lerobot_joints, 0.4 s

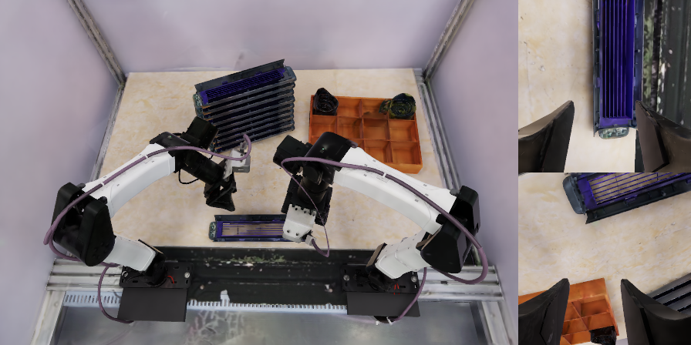R joints 56 80 77 -83 -7 -108, 154 -105 184, -9 13 -99, 28 95 10, 50. L joints -30 82 59 -51 44 46, 184 87 132, -18 -70 -69, -96 -2 28, 60. Camera -184 -40 956, 48 6 -88, 3 -100 -6
{"right_j1.pos": 55.9, "right_j2.pos": 80.3, "right_j3.pos": 76.8, "right_j4.pos": -83.2, "right_j5.pos": -7.0, "right_j6.pos": -108.0, "right_grip.pos": 57, "left_j1.pos": -29.5, "left_j2.pos": 81.9, "left_j3.pos": 58.8, "left_j4.pos": -51.1, "left_j5.pos": 43.9, "left_j6.pos": 46.1, "left_grip.pos": 68}

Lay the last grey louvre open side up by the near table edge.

{"right_j1.pos": 55.9, "right_j2.pos": 80.3, "right_j3.pos": 76.8, "right_j4.pos": -83.2, "right_j5.pos": -7.0, "right_j6.pos": -108.0, "right_grip.pos": 57, "left_j1.pos": -29.2, "left_j2.pos": 81.9, "left_j3.pos": 59.5, "left_j4.pos": -49.6, "left_j5.pos": 45.7, "left_j6.pos": 46.1, "left_grip.pos": 68}
